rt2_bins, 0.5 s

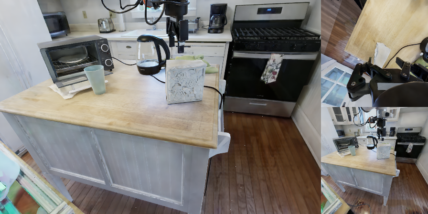R 593 -268 226, 1 1 -100, 67 75 1, 88. Camera 25 -564 383, 70 47 -53, 53 -85 -5

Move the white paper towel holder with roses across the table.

0 140 120 125 125 128 118 0
